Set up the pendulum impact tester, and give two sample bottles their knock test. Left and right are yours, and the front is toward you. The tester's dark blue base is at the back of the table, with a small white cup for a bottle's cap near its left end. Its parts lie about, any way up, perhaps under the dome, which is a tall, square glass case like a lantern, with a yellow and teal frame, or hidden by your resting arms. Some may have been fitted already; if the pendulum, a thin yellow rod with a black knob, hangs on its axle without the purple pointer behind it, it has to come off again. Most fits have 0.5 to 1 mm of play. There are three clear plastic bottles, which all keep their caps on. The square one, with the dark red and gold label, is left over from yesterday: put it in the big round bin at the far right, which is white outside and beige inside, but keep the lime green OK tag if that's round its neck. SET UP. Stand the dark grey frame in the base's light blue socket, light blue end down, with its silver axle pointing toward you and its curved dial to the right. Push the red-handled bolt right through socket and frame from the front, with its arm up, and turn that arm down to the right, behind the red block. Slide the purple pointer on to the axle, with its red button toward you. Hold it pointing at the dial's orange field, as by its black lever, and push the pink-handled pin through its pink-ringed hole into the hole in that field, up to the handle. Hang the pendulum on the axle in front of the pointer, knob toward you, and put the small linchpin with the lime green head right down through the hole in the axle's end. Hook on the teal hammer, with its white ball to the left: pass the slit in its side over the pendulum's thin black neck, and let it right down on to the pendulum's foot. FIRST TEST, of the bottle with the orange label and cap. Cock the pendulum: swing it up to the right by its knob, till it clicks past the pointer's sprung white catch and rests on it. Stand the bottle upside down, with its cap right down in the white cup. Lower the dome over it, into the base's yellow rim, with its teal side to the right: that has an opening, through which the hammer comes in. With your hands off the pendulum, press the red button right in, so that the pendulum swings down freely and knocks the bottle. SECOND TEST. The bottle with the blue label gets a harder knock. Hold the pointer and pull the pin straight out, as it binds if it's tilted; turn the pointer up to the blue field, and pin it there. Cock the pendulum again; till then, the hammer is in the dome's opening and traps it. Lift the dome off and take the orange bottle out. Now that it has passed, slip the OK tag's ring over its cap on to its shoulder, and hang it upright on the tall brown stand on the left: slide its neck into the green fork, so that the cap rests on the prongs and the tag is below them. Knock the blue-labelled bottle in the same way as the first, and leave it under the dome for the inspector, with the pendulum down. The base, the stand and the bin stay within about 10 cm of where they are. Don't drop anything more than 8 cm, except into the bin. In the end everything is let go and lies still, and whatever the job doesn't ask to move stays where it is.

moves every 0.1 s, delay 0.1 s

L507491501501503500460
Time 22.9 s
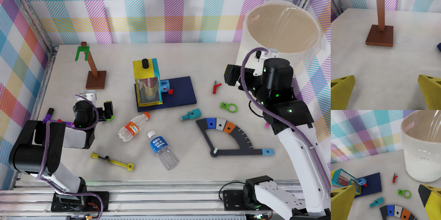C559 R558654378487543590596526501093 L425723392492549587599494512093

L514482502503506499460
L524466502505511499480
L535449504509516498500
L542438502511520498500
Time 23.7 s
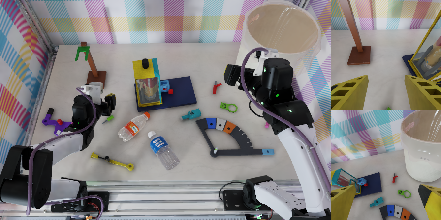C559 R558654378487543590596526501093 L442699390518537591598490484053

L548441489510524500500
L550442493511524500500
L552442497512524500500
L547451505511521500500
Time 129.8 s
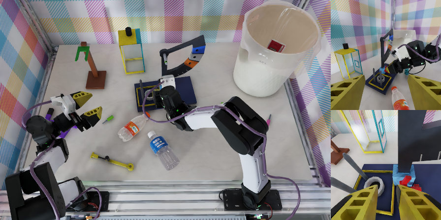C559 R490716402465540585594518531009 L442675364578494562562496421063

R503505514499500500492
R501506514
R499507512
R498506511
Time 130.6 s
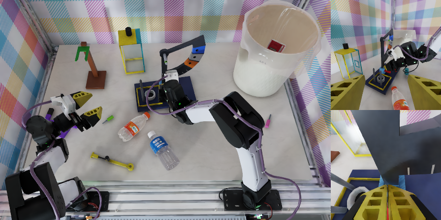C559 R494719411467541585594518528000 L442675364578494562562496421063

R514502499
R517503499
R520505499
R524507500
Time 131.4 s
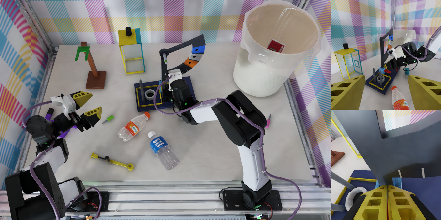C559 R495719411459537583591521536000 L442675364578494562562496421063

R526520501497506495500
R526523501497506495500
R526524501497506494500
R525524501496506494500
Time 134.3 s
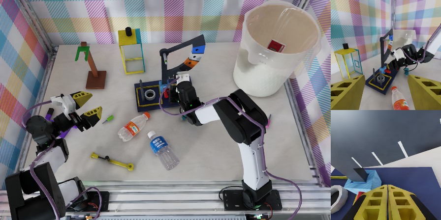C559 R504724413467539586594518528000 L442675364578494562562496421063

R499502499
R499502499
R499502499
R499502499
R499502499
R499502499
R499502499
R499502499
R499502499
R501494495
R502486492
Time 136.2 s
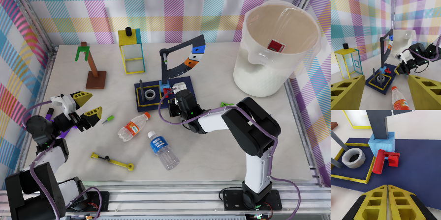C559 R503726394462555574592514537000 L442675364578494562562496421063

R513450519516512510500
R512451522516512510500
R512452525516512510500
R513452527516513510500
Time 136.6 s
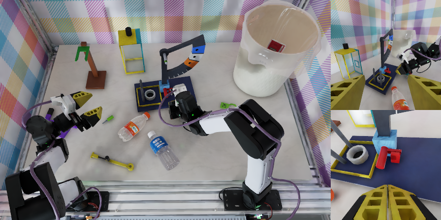C559 R503726392461556573591514538000 L442675364578494562562496421063

R513453527516513510500
R513452527516513511500
R513452528517513511500
R512455527516512510500
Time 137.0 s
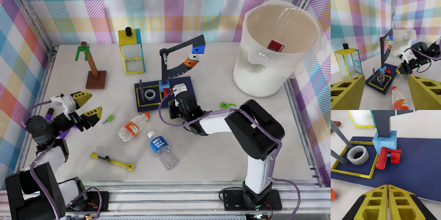C559 R503723392461554575592515537000 L442675364578494562562496421063

R509463523514510508500
R507472520512508507500
R503478515510506506500
R499481511508503505500
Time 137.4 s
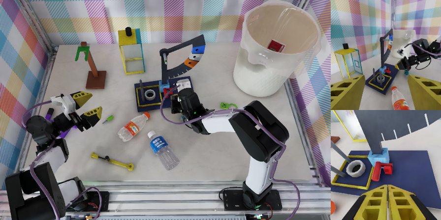C559 R506718396466547581594516530000 L442675364578494562562496421063

R497486507506501504500
R497490504504500503500
R497493503503499502500
R498497501
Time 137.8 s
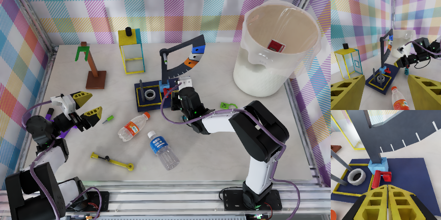C559 R506714398465542584594518530000 L442675364578494562562496421063

hold
hold
R499502499
R500503499
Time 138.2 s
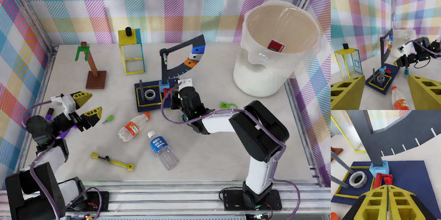C559 R506713399465540585594518530000 L442675364578494562562496421063

R499503499
R499503499
R499503498
R499502498
R499503498
R499502499
R499502499 L494500508498496499484
R499502499 L489501516496493498484
R500502499 L480504528492488498492
R500502499 L472505537489484497500
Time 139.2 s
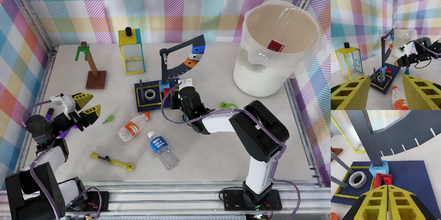C559 R506713399465540585594518530000 L441675367576495564564494423047

R500502499 L474507533490485498500
R500502499 L471514532487483498500
R500502499 L468518533485482499500
R500502499 L472515528487485499500
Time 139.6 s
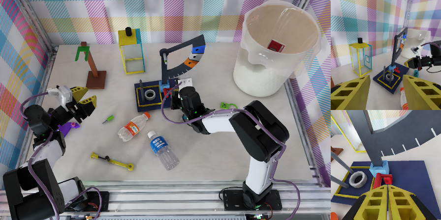C559 R506713399465540585594518530000 L435677376567501574574485434047

R500502499 L469519528486484500500
R500502499 L466523527483483501500
L462526527481481503500
L461528525480481504500
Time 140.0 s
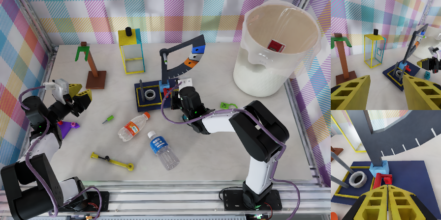C559 R506713399465540585594518530000 L426681384555512583583477449047

L462533519478482505500
L463537514476483506500
L465537508476484507500
L467537503476486508500
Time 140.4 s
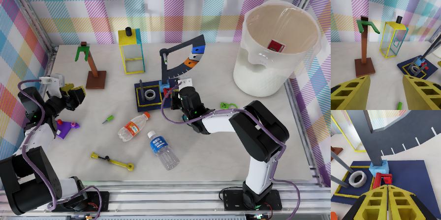C559 R506714399465541584594518530000 L416689390539532586591472469047

L468537497475488508500
L469537493474489509500
L471534487474491509500
L474533483473492509500
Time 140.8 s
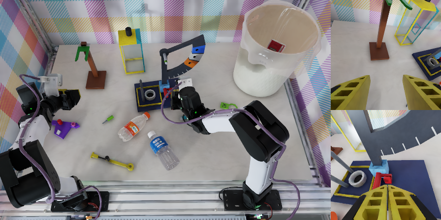C559 R506714399465541584594518530000 L408699389525554580596475487047

L476531478473494509500
L478530475472495509500
L478526475472497508500
L478523475471498508500
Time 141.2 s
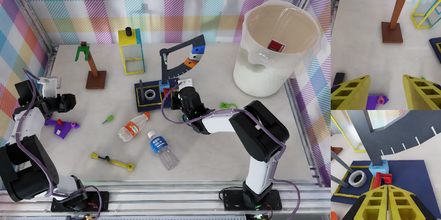C559 R506714399465541584594518530000 L401706384515574565598482498047

L476518479471499507500
L477516480471500507500
L475513484470502506500
L475512486470503506500
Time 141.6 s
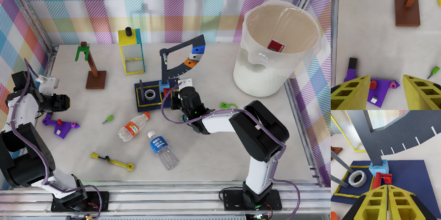C559 R506714399465541584594518530000 L393709382508589545600490502047

L474512491469504505500
L474513492469505504500
L474515495468506504500
L476517495469506503500
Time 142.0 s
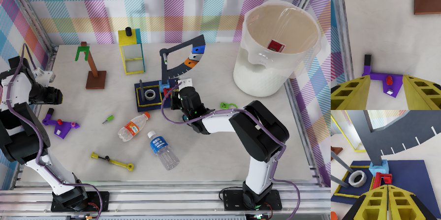C559 R506714399465541584594518530000 L383711387501597523600499500047

L486515489474505501500
L491517487477505500500
L494517487478505499500
L493516493480505499500
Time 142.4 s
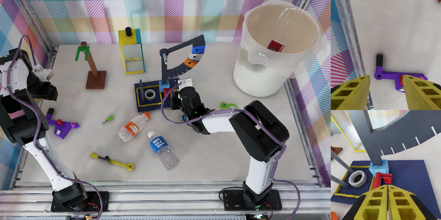C559 R506714399465541584594518530000 L377714389498600505600502497047

L494517492482505499500
L499514487484504498500
L502512486485504498500
L502512489487504498500
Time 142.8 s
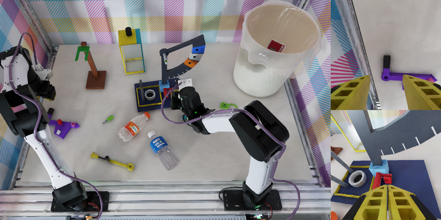C559 R506714399465541584594518530000 L373717390496600496600503495047

L502514491487504498500
L503515491487504497500
L503515491487504497500
L504513490488504497500
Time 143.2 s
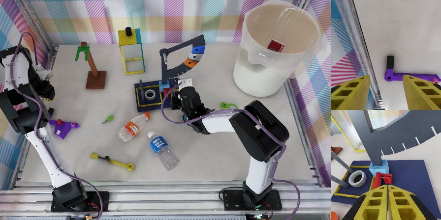C559 R506714399465541584594518530000 L371719391495600492600504493047

L506511489489503497500
L508509488490503497500
L508508488491503497500
L508508489491502497500
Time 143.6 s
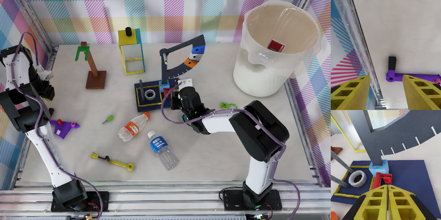C559 R506714399465541584594518530000 L371719391495599490600504492047

L508508489492502497500
L507508491493502497500
L506505492495501498500
L503503494497501498500
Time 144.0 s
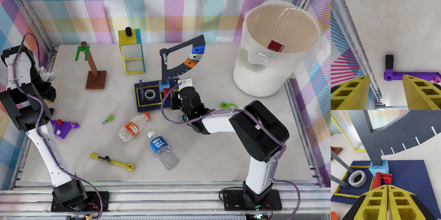C559 R506714399465541584594518530000 L372721389497599484600502490047

L501501497
L501501498
hold
hold
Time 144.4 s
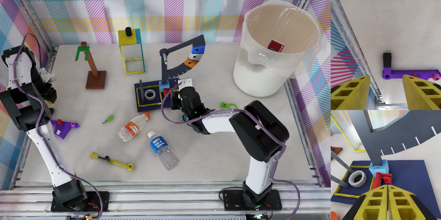C559 R506714399465541584594518530000 L373721388497598483599501490047

hold
L500510499
L500518497499499500500
L500524497
L497523502503499501500
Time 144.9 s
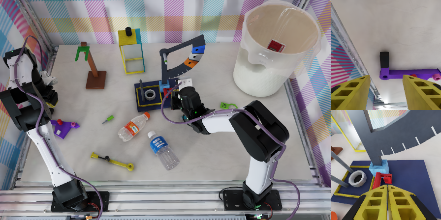C559 R506714399465541584594518530000 L374725385500597478599498490047

L495516507505499502500
L493512509506499503500
L493509510507499503500
L494510508506499503500
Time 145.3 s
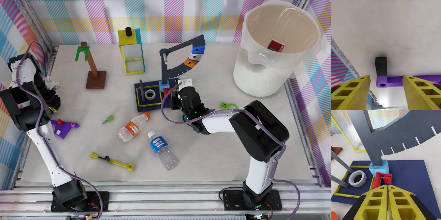C559 R506714399465541584594518530000 L375731384500597477599498490047

L495506508506499502500
L494504509506499503500
L494504509506499503500
L495506507505499502500
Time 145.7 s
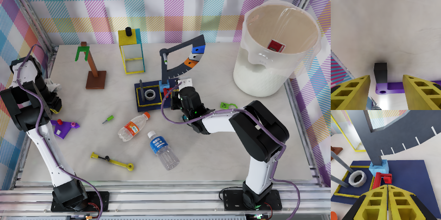C559 R506714399465541584594518530000 L375733384500597478599498490047

L495507507505499502500
L494504507505499502500
L495503507505499502500
L495501507505499502500
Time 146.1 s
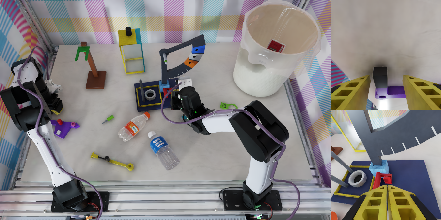C559 R506714399465541584594518530000 L375735384499598478599498490047

L496500507505499502500
L496499507505499502500
L495499507505500502500
L496499507505500502500
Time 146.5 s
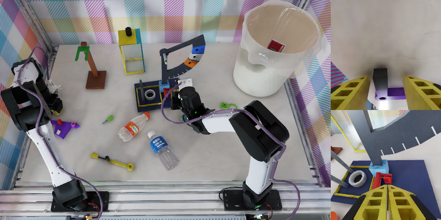C559 R506714399465541584594518530000 L375735384499598478599498490047

L496499507504500502500
L496499506504499502500
L496498505503500501500
L496498505503500501500
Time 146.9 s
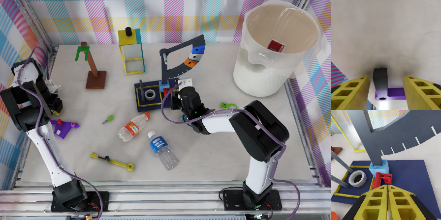C559 R506714399465541584594518530000 L375735384499598479599499490047

L497498505
L497498504
L498498502
L498498501
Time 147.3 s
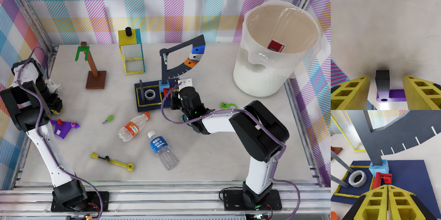C559 R506714399465541584594518530000 L374736386498598481599500489047

L499498500
L499498499
L499498499
hold
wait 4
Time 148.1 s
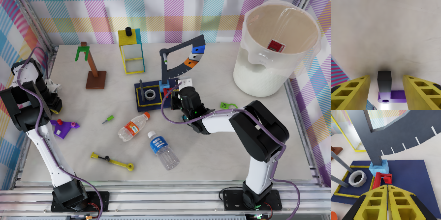C559 R506714399465541584594518530000 L373736386497598482599501489047

L502498499
L503498499
L503498499
L503498499499500500460
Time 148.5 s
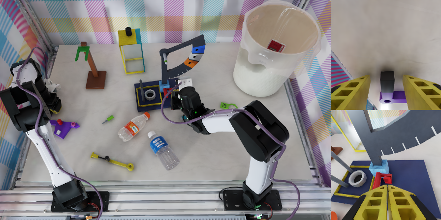C559 R506714399465541584594518530000 L373736386497598482599501490047

L503499499499500500460
L503499499499500500474
L503499499499500500483
L502499499499500500483
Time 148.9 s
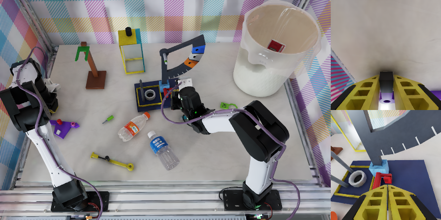C559 R506714399465541584594518530000 L373736386497598483599501490018

L502499498499500500483
L501499498
L501499498
L501499498
L501499498
L501499498
L501499498
L501499498
L501499498
L501500498
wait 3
R509493494502498501500 L501489499
R517487487505496501500 L501478499
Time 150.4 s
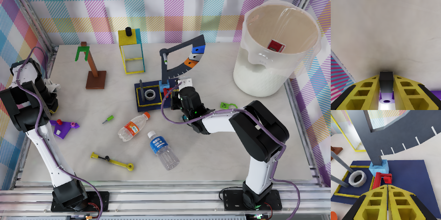C559 R506715398465542584594517530000 L373735386498598482599500490018

R530472478510492503500 L502466499
R536449476517489506500 L503459499
R538434475522486508500 L513452494501501502490
R536431473524484508500 L524446490501502504490
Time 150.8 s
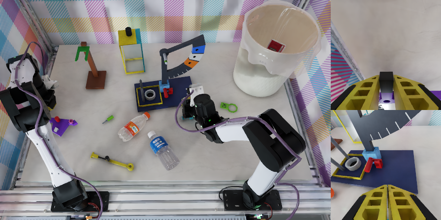C559 R520711388459538583591517537000 L373727386498598482599501490018

R534435469524481507500 L536442484502504507490
R533441465523480506500 L544443478502506509490
R532444462522479505500 L546449468501506510490
R531447459521478504500 L543455464501505511490
